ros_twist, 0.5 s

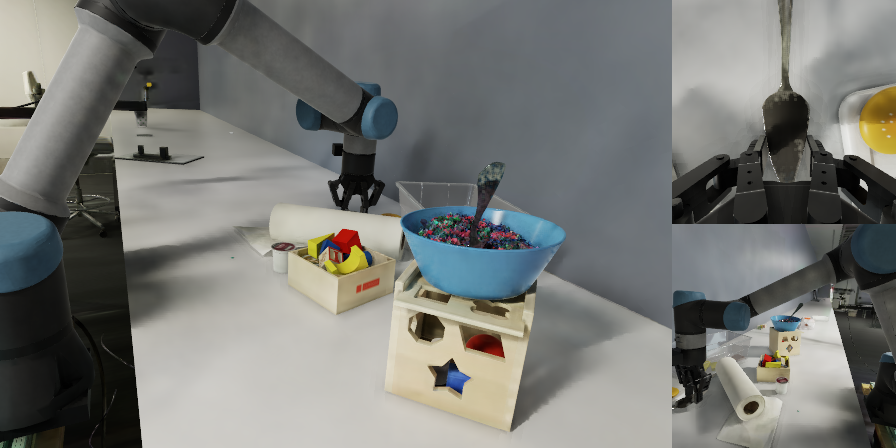R 633 270 41, 2 6 -100, 97 -23 0, 34. Camera 126 -626 350, 43 85 -31, 90 -44 5

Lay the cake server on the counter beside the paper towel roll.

twist: {linear: {x: -0.004, y: 0.012, z: -0.015}, angular: {x: 0.01, y: 0.00, z: 0.00}}
gripper: {position: 0.013}
